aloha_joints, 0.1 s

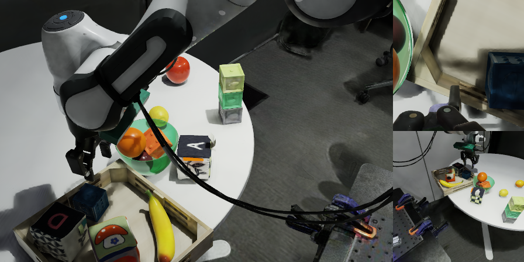R joints -2 40 8 -97 -10 136 3, 671 64 127, -1 -3 -100, -16 99 -3, 67. Camera 149 545 830, 38 -64 -66, -86 -51 0
[-0.026, 0.695, 0.146, -1.696, -0.179, 2.374, 0.060, 0.76]

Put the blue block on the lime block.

[-0.005, 0.764, 0.151, -1.640, -0.164, 2.399, 0.106, 0.77]
